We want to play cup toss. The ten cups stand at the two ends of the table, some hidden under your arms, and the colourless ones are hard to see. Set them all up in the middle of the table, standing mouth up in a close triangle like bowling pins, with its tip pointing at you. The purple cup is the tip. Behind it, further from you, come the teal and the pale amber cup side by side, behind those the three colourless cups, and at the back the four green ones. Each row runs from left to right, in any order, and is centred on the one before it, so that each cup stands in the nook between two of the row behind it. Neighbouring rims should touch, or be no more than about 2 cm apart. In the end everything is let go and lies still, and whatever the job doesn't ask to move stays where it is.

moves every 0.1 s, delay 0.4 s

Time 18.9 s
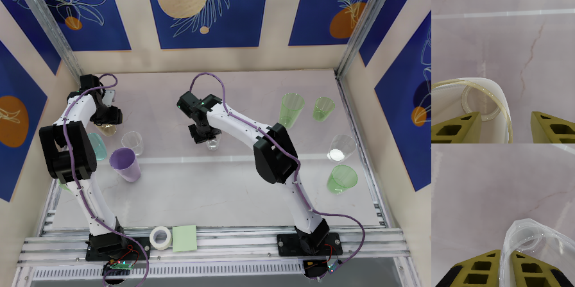C560 R483726383496597524594495534006 L392725404496593538600504501037

hold
hold
hold
R501500500500500500520 L500500499499500500462
R501500500500500500520 L500500499499500500462
R500500500500500500515 L500500499499500500484
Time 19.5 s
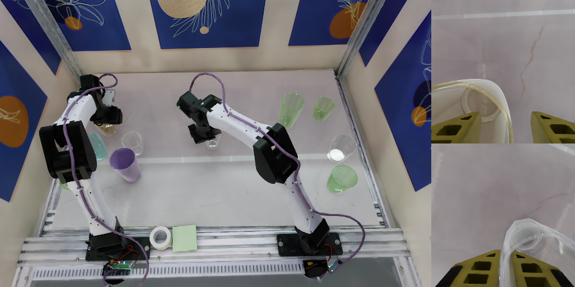C560 R483727383496597525594495535006 L392725404496592538600504501037

L500500499499500500495
R500497500 L500498499499500500495
R500496500 L500497499499500500495
R500489498 L500488499
R500482496 L500480499
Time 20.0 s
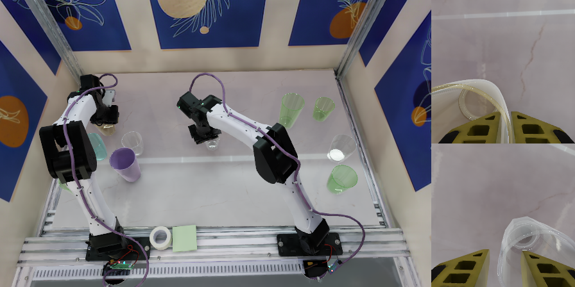C560 R483727383497597524593495535025 L392725404496592538600504501006

R505468494 L501462498500501500495
R508454494 L502446499
R518451496501502501500 L507440496501503500495
R526452498502503501500 L511439491500504500495
R534454499502504501500 L516442486499505500495
R530458499502503502500 L514453485499504500495
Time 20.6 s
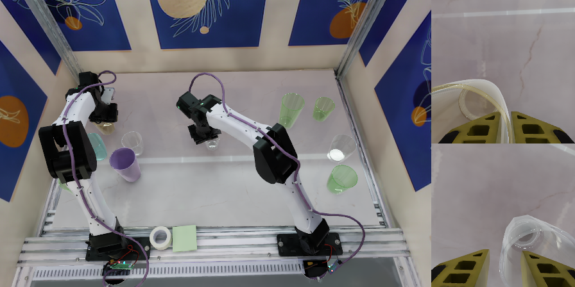C560 R483726382497597524593494535025 L392723404496593537600503501006

R539463502502505501500 L520455483500505500495
R544468503502505501500 L526455479500505500495
R550470504502506501500 L533448478502506500495
R538471504503504502500 L525450482504504501495
R536469506505504503500 L527453480505503501495
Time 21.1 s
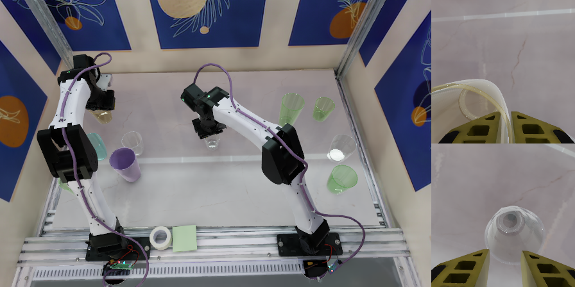C560 R488716382496597525594495534025 L395706405497593536600503499006

R536470506506504503500 L529459478505502500495
R541470508506506504500 L536463475505503500495
R532470509507505504500 L530469477504502500495
R533469512508506505500 L530476476503502500495
R534470510508505505500 L529482476503502500495
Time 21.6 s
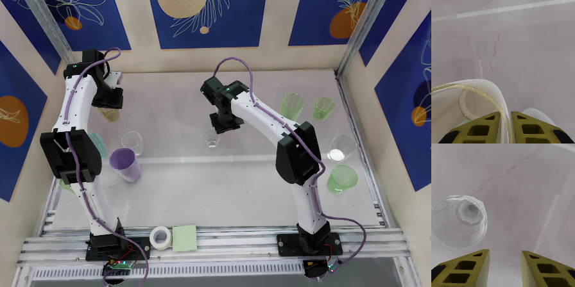C560 R504714384501597524596493528025 L406699401500594534600503492006

R539470510507506504500 L535487473502502500495
R531470509507505504500 L528483479504502500495
R533470510508506505500 L528481483506502500495
R534472507508506505500 L528482483507501500495
R540471508508507504500 L533484482507502500495
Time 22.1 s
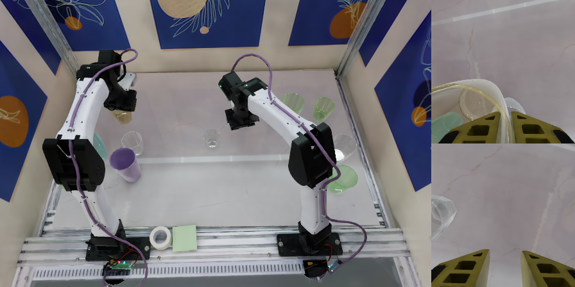C560 R517711386502597526597492521025 L420696394502594533599503485006

R531471508508505505500 L528482487508502499495
R531471509508505505500 L528481489509502498495
R532472507508505505500 L528482489509501498495
R537472508508506505500 L534484486508502498495
R529473506508505505500 L529482489508502498495
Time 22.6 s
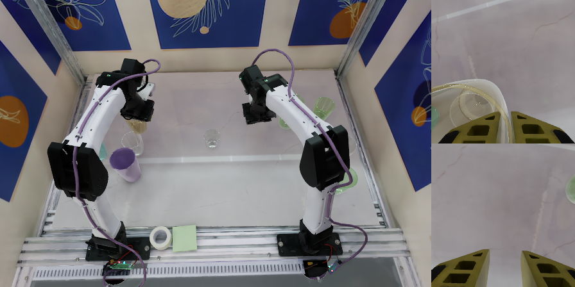C560 R529708389504596529599492514025 L433698387503595530598504479006

R529472506508505505500 L528483489508501498495
R529472506508505505500 L528483488508501498495
R535471507508506506500 L533484485508501498495
R529472506508505506500 L528483488508502497495
R529471507509505506500 L527483489508501497495
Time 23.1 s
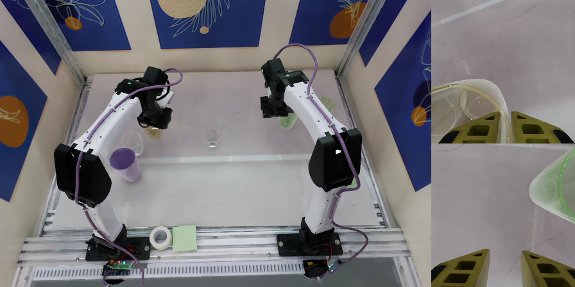C560 R545704394507594532600492503025 L448700381505595530596504472006

R528468508510505505500 L527483489508501497495
R532466510511505505500 L532484488508501497495
R526466509511504505500 L528485489507501496495
R528463511512505505500 L528487490506501496495
R529460513513505505500 L528490491506500497495
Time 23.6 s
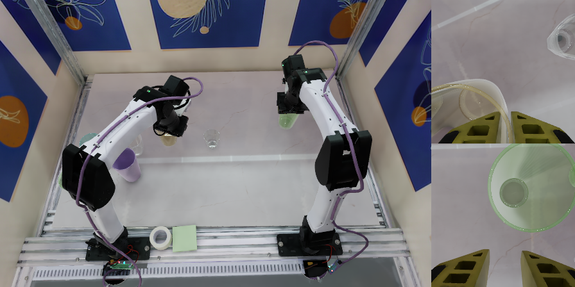C560 R558703396509594533600492495025 L461701375506595530594505466006

R534458515514505505500 L534492489505501498495
R527462513512504504500 L530493491505501498495
R528467512511504504500 L532495494504501497495
R528470513511503504500 L533494496505500497495
R533474514510504504500 L540492495506501497495
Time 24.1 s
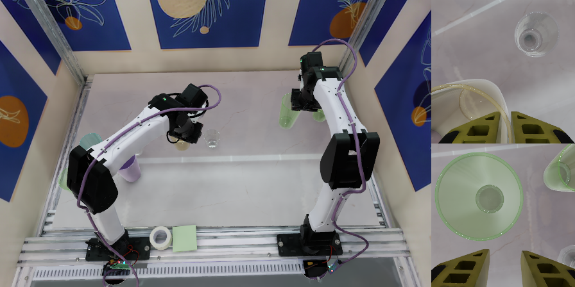C560 R569701397511594533599493488025 L472701370508594532593505462006

R528477513509503504500 L534491496506501496495
R529484516508503504500 L534493497505500496495
R529490517508503504500 L533495499505499496495
R534492519508503504500 L540498498505500497495
R528490517508503503500 L533497497504501497495
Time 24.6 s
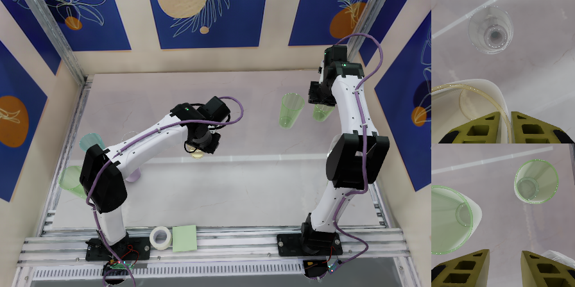C560 R585695400513591539597496478025 L487705362509594531590506456006

R527494519509503503500 L531503500504501496495
R524499520510502502500 L528506506505500496495
R524503521510502502500 L529508508505499496495
R518509519509501503500 L524508510505500496495
R513513514507501503500 L516503511505500495495
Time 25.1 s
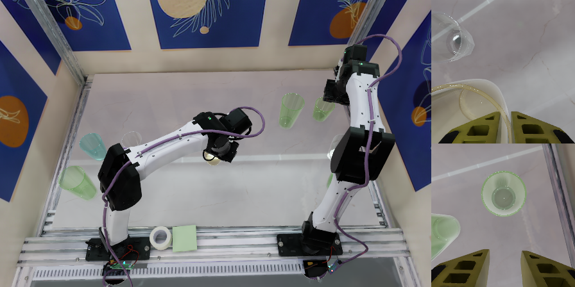C560 R598697403515591539596497471025 L500709357511594531588506452006

R507513511506500503500 L509498514505499495495
R505509511506500503500 L506498513505499496495
R505505511507500503500 L503502511503500498495
R506503511507501502500 L501505510
R505503510506501502500 L500505509
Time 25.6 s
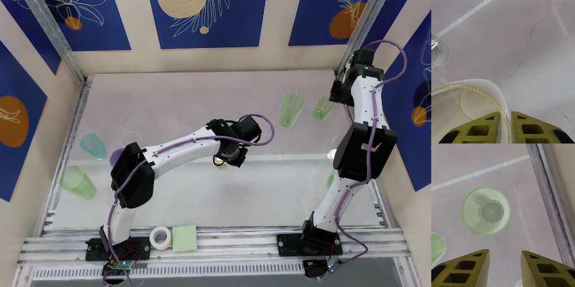C560 R605703407516589542595498468025 L507716358512594532587506451006

R505503509505501503500 L499505509
R505503509505501503500 L499504510
R505503507505501503500 L499502510
R504501506505501503500 L498501509
R503498506505501503500 L497499509
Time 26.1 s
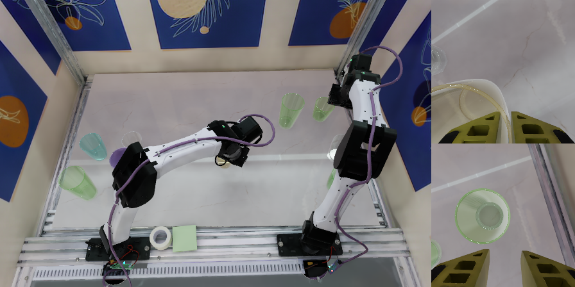C560 R605707408516588544595499468025 L509718359514593533587505451006

R503495506505501503500 L497498508
R502495505504501503500 L498497508
R502495505504501503500 L497497508
R502495505504501503500 L497498507
R502495504504501503500 L498498505
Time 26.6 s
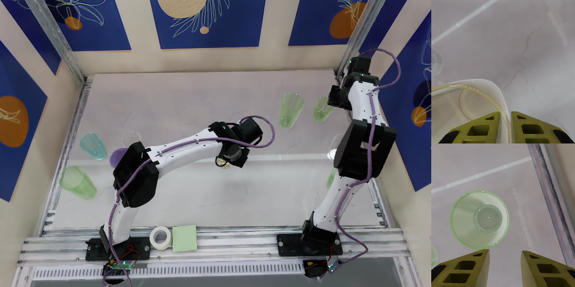C560 R606709409516588544595499467025 L509719359514593533587505451006

R501496504503500502500 L500497502
R500497503 L501497501
R499497502 L501497500
R500497501 L501497500
R500498501 L500497500
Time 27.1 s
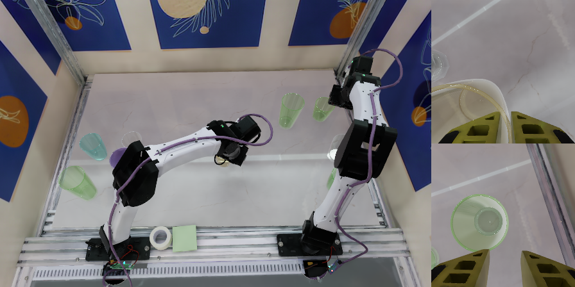C560 R607709410515587546594501467025 L509719361514593534587505451006

R500498500 L500497500
R500498500 L500497500
R501498500 L501497500
R500498500 L501497500
L501498500
R500498500 L501498500
R500498500 L501498500
L501498500
R501505503500500500515 L500500501
R502512506500500500515 L500503502
R503521509500500500508 L499505503499500499495
R504531512 L499508503
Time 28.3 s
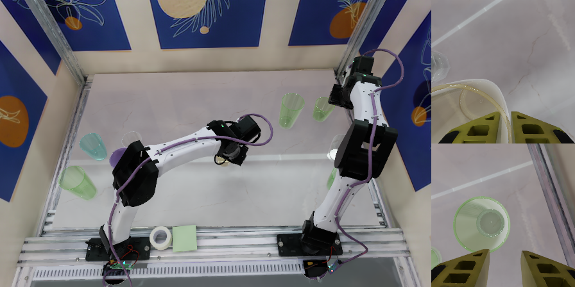C560 R607709410514587547594503467025 L508719362514593534587505451006

R503529508 L498508503
R502528506 L497511502
R501526505 L497513501
R501520504 L497512500497500500495
R501523503 L498512501497500500495
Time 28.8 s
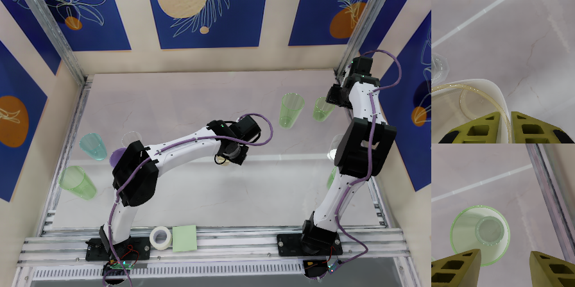C560 R607711413514586549595503467039 L509719362515593535587505451006

R500523502 L498512501497500500495
R500522501 L499512500497501500495
R500522500 L499514499497501500495
R500522500 L498515499497501500495
R500521500 L498516498496501500495
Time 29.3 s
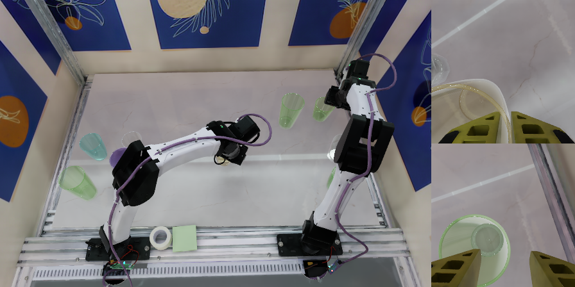C560 R609717416515586549595503467039 L508720363515592535587505452006

R499522500 L498515499496501500495
R499522500 L499514499497501500495
R499520499 L500514498497501500495
R499518498 L499514497496501500495
R498515497 L499513497496501500495
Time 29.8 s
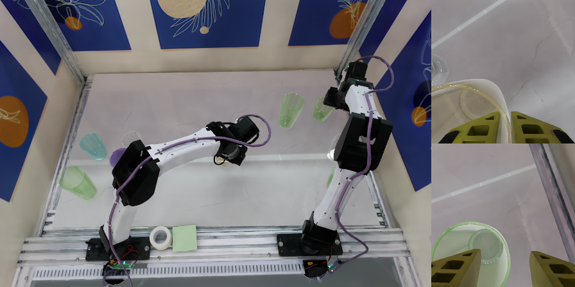C560 R609720418515586549595503467039 L508722363515592535587505451006

R498514496 L499512497496501500495
R498515496497500501500 L499512497496501500495
R498515496497500501500 L499511498497500500495
R498513496 L500509499
R499509497 L500507499
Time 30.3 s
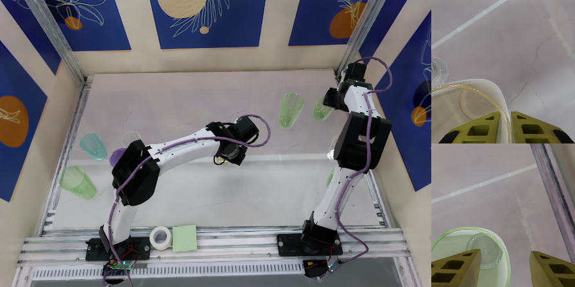C560 R609722419515586549594503467039 L508722364515592536587504451006

R500503499 L500504499
hold
hold
hold
hold
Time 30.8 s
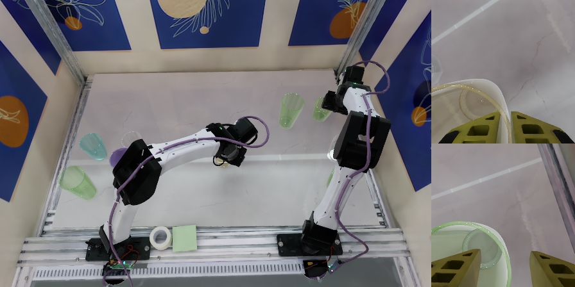C560 R609726417514587547594503467039 L508725363516593533587503451006

R500499500500500500461 L500500500500500501520
R500499500500500500461 L500500500500500501520
R500499500500500500483 L500499500500500501515
R500499499500500500494
R499498499500500500494 L500497500
R499497499500500500494 L500495500
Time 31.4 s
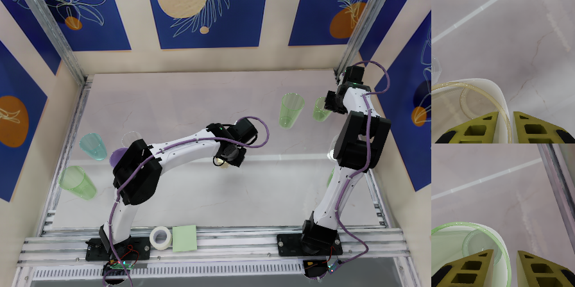C560 R609725418514587547594503467012 L508725363516593533587503451016

R500488499 L499491499
R500480499 L498487497
R500465500501499500494 L496481494
R500450501 L494475492
R500447502503498499494 L495472492
R499444500505497498494 L492468491
R497444496506496498494 L489464491
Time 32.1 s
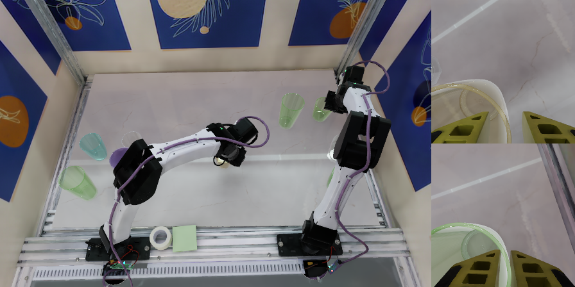C560 R609725417514587547594503467007 L508725363516593533587503451024

R497435496508495498494 L487460490
R498434498509495497494 L489461491502499497500
R498424499512494496494 L485462491502499497500
R496420497514494495494 L479466491502498498500
R495417497515493494494 L473468490
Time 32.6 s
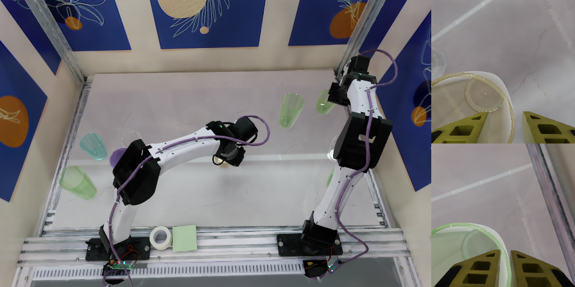C560 R609716419514587548594503467007 L507723362513594531587504451024

R496430496513494495494 L475475491
R497440496511495496494 L480480493
R490441495510494496494 L476483492500498500500
R484435495510493496494 L468483490
R479424496512492495494 L461479490500497499500
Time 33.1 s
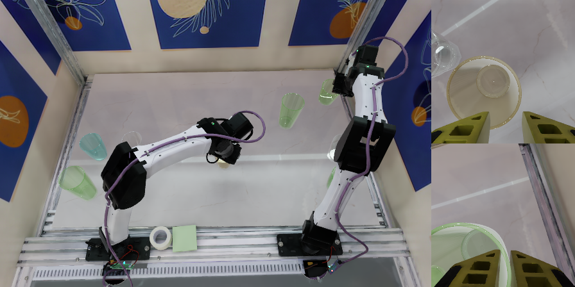C560 R609701420513582556596504471007 L503714360515593533587503452024

R483429495512493495494 L472476493501498498500
R484440494510494496494 L483479493
R473448492508493497494 L480484491501500499500
R463449492506492498494 L470486490
R455446492506491498494 L464483490500499499500
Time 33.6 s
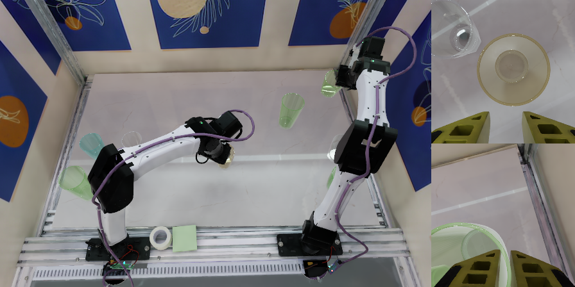C560 R608690421513578561597504474007 L494712359513594533589503455024

R450447492507491498494 L464478492501498497500
R451454489507492498494 L465479491501498497500
R451462487506494499494 L465483488
R465467487505496499494 L474486489
R466476486503497500494 L474487489500500499500
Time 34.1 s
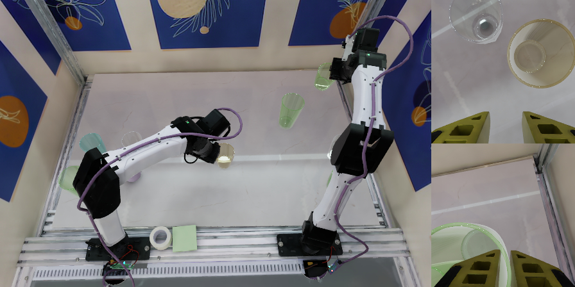C560 R597682422509577564598504482007 L485710358512593533591503458024

R466483486500497499494 L472488488499500499500
R460487485499496499494 L467488487499499499500
R466484486500497499494 L473487488
R466486487499497499494 L473486488500500499500
R468489487497497499494 L472488487499500499500
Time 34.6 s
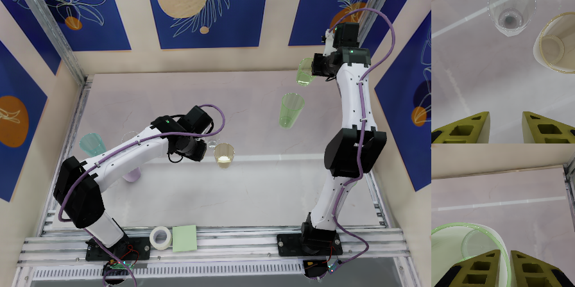C560 R582678422502575566600505492007 L476706358513593535592502461024

R462491487495496498494 L466489486499499499500
R469489490497497498494 L472490486
R468494493497497498494 L474489485499500499500
R469501493495497498494 L473490486499500499500
R463503494494497498494 L468491485498499500500
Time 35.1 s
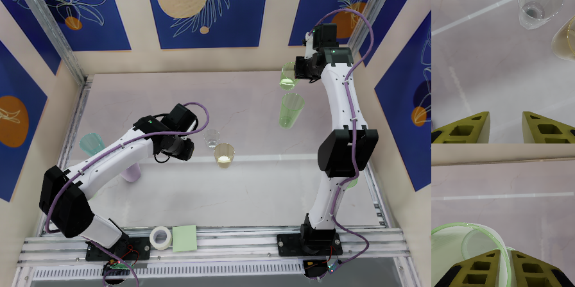C560 R565680420496579561600506499007 L465704357512593536594501466024

R469500495496497498494 L473491485
R469500493497497498494 L475491485499501499500
R469499493498497498494 L474492484499501499500
R464499494499497497494 L469492484498500499500
R470497496500497498494 L476491485
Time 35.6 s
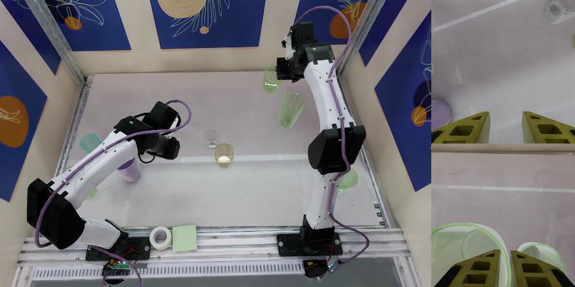C560 R550682419492582556600506506007 L454701357510592537596501471024

R468498495501497498494 L477492484499501499500
R469498496503497499494 L476493483498501499500
R464499498505497500494 L471492483499500499500
R469499500505497500494 L478492484
R467499501506497501494 L479493483499502499500
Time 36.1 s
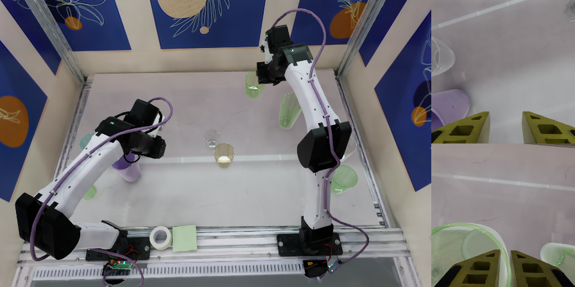C560 R536685418489584552599506513007 L445699356509592537597501475024

R466497504508498501494 L478494483498502498500
R460501505509497501494 L473493483498501498500
R467499504508498501494 L480494483
R465500505508498502494 L483493483499503498500
R465501506508498502494 L482493483499503498500
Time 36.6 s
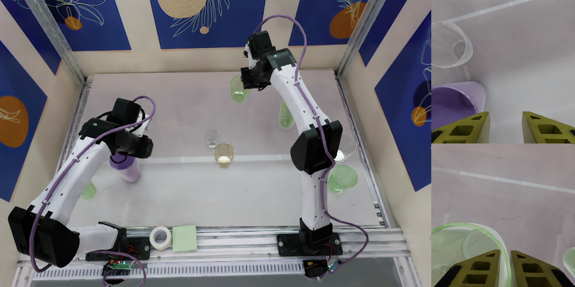C560 R523688416485584551598506519007 L435697355508592538598500478024

R460506506507498502494 L476491484
R467506505506498501494 L483491485500503498500
R467509503505498501494 L485490485501503498500
R468511502504499500494 L485488486501504498500
R465514501504498500494 L479486487502502498500
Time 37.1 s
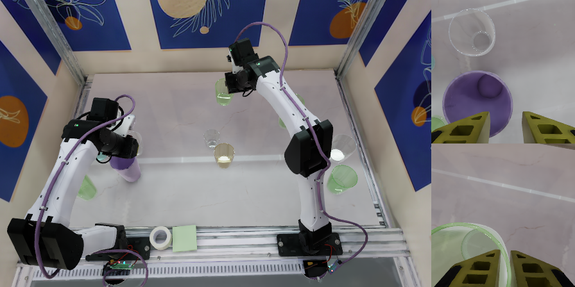C560 R509690415480581555597507524007 L424696354507593537598499482024

R470511500504499500494 L486486488502503498500
R474514498502498499494 L490488491503504498500
R478518496500499497494 L491490492503505497500
R480524496498499496494 L488492493502504497500
R483520496499499496494 L493492494502504498500
